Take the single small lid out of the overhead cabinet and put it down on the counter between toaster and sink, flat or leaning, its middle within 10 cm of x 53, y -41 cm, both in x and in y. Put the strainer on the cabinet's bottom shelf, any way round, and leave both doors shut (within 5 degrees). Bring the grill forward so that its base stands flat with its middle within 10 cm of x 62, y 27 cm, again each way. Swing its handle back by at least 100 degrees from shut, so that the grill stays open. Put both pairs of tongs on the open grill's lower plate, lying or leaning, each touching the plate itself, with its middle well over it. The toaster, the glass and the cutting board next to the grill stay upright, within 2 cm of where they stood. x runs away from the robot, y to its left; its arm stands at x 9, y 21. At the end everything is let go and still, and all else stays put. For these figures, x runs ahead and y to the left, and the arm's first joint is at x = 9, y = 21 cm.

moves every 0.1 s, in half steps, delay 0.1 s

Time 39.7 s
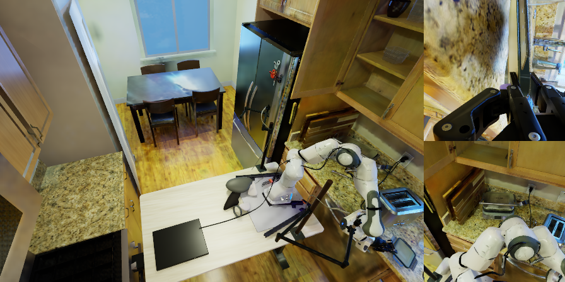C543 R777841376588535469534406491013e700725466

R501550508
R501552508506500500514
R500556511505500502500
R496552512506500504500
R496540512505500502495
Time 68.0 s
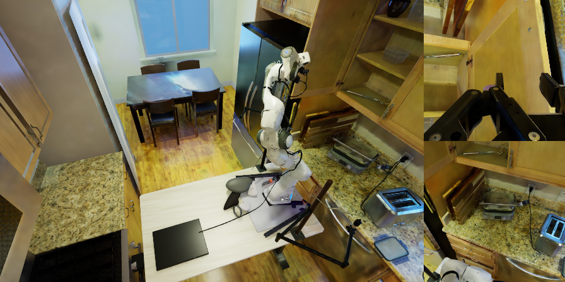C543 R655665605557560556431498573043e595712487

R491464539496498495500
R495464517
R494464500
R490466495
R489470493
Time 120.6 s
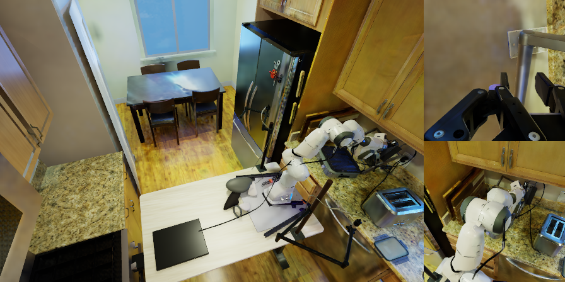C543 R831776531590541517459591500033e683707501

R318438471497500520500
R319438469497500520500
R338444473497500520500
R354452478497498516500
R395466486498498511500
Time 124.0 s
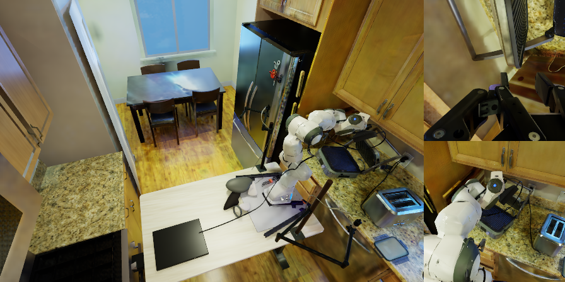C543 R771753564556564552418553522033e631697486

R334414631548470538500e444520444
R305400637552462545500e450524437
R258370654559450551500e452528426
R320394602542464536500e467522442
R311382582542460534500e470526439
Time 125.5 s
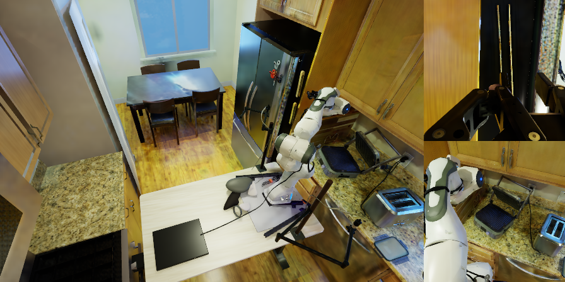C543 R683703606474521594404503473033e617707461

R514510497496504506500
R514510497496502506500
R510510499
R508508499
R504506501
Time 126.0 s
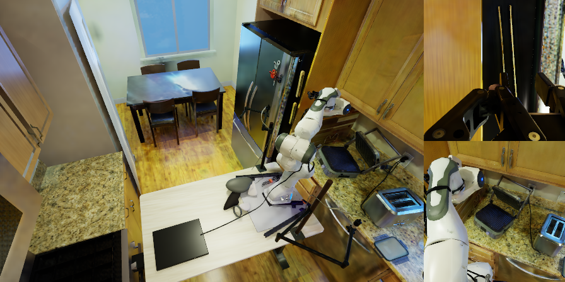C543 R685704606474521594403500474033e617707461

R502504499
hold
hold
hold
hold
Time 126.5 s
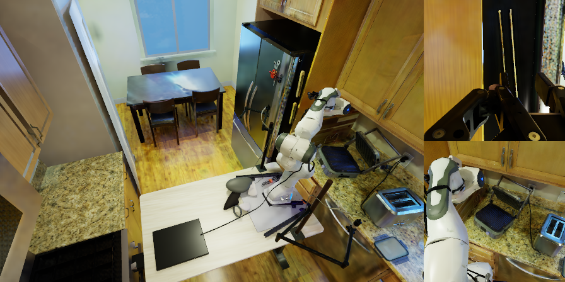C543 R685705606474522594403500474033e618706462

hold
R492494526503500497500
R483490555506498494500
R472486595509494490507
R468484626514494486507
R472488635514494486507
R475494632513496489500
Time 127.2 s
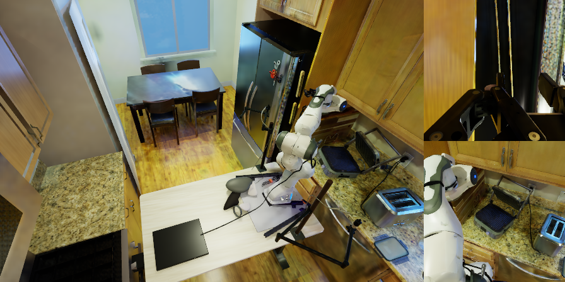C543 R679703618472521594405505470041e621704467

R481498615510498492500
R487500600508500493500
R490500584507502495500
R490500574507502495500
R493498553508504497500
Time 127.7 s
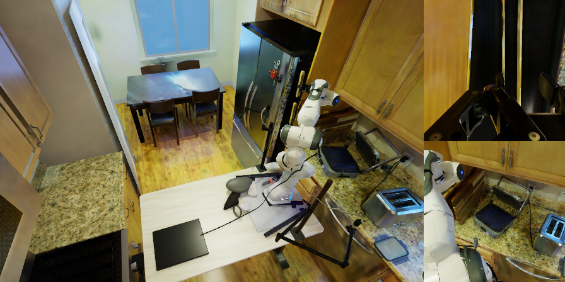C543 R675704634470520593406507468042e627699476

R496498536508504497500
R497498522506504498500
R497496516505504496500
R496496514505504496500
R496498514505504496500
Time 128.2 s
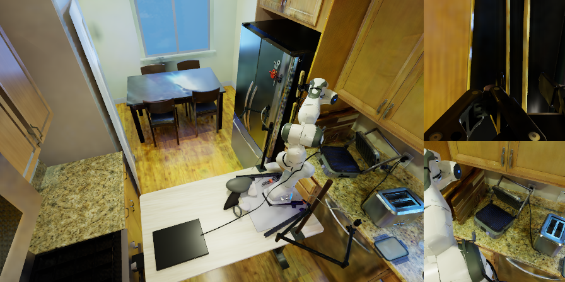C543 R675704637470519594405508469042e629698478

R496500514504502499460
R498502511504502499460
R500502506502500499460
R501502504500500500469
R501500502500500500475
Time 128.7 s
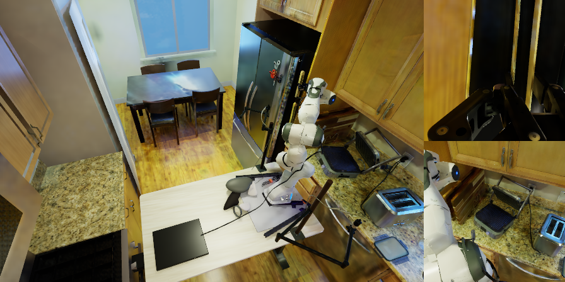C543 R675704639471517594405510470024e630698479

R501500502500500500475
R500500500500500500475
hold
R507500483
R513500464
R527500427
R540502390
R554522358490500497490
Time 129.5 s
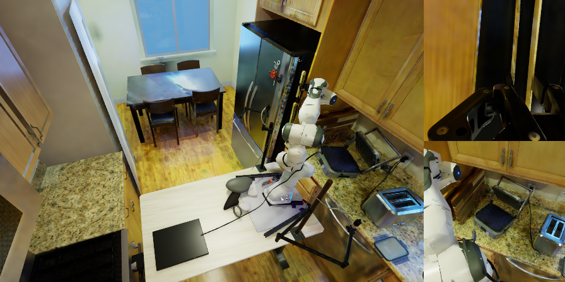C543 R679703635473516595405509471024e629699477

R561542338483502495490
R575586346466506495490
R583622362451510494490
R590650383439514494490
R597662396434518494490
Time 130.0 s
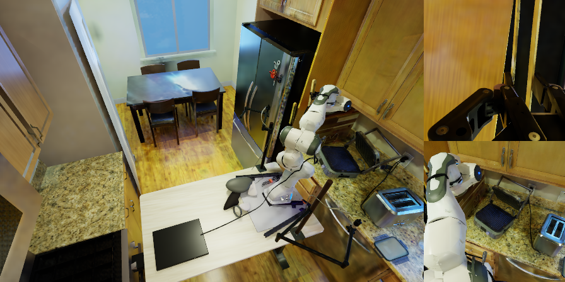C543 R699719610481540590404512475024e625701472

R602666404432520492490
R607666407430522493490
R610666410430522493490
R610664410430522493490
R615660410430524493490
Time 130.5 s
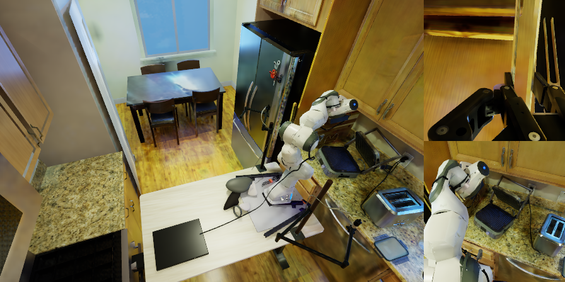C543 R719747596495571570402512481024e626699480

R619654411430526493490
R625650415431528491490
R627648417432528488490
R628648418434528487490
R629646416434528487490
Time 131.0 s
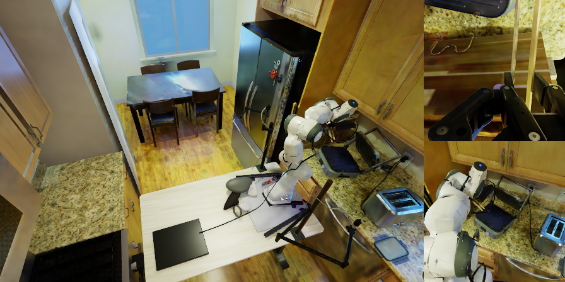C543 R741777581509594532402513489024e638696493

R629646416434528487490
R630644418436528487490
R618640433447524489490
R608636445458522489490
R589628458469518492490
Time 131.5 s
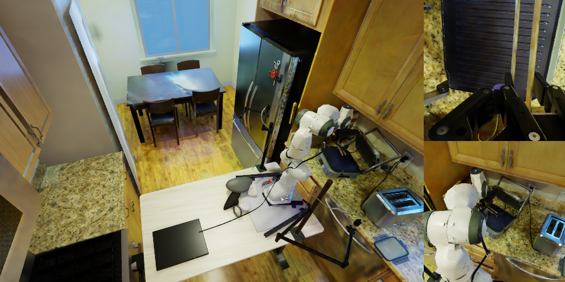C543 R761805568518598493402518494024e659698505

R575618467478514493490
R559602475487512494490
R548588479494510494490
R535566479496510495490
R526550478496508495490
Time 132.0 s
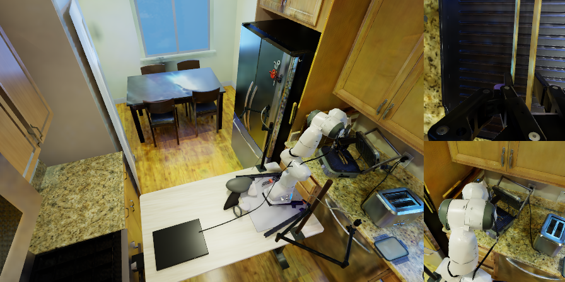C543 R770827567519597485402518495024e677704511

R518536479496508495490
R513528478496508495490
R512514479495508493490
R507512478496508495490
R505512477496508495490
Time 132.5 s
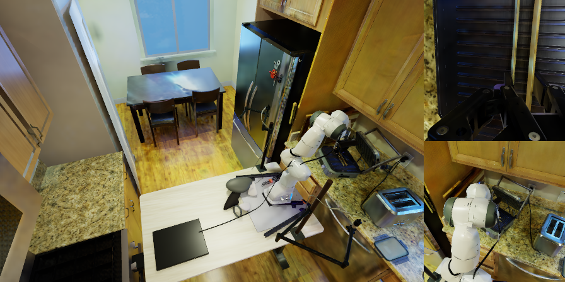C543 R772832567519597485402519496024e681707512

R505512477497508497490
R504512475497508497490
R504512475497508497490
R501512478495506498490
R498512482
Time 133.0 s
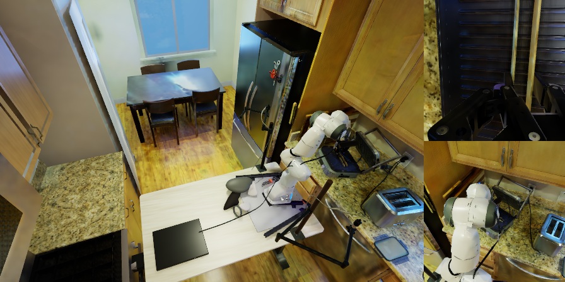C543 R773832566521597484402521498024e681707512

R495512485
R493512486
R493512486
R493512486
R493512486
R493512486
R493512486
R493512486
R493512486
R493512486
R495504493499502503514
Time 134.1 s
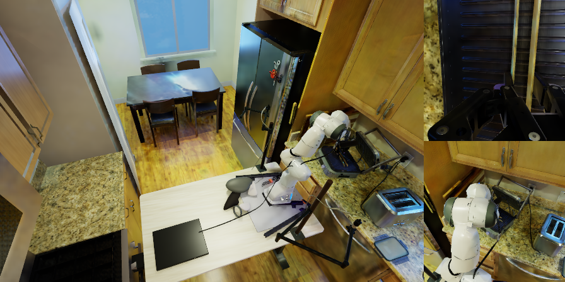C543 R773832566521596484402521498024e681707512

R499496503499502503511
R499496503499502503511
R499490503498502501505
R489464506
R480438509
